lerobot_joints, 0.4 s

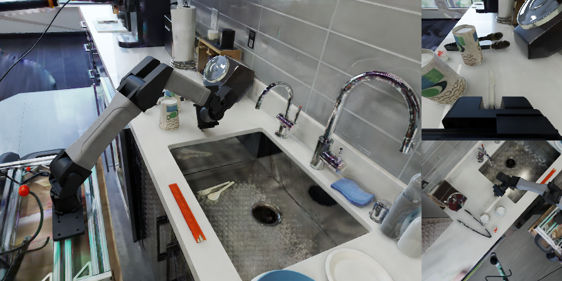R joints 19 142 108 -25 -51 -53, 486 281 12, 6 84 -54, 100 -7 1, 7. Camera 92 -619 611, 36 75 -56, 92 -39 8
{"j1.pos": 18.8, "j2.pos": 141.8, "j3.pos": 108.5, "j4.pos": -25.3, "j5.pos": -50.6, "j6.pos": -52.7, "grip.pos": 9}

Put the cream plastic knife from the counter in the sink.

{"j1.pos": 17.0, "j2.pos": 135.5, "j3.pos": 109.1, "j4.pos": -37.0, "j5.pos": -49.2, "j6.pos": -55.5, "grip.pos": 0}
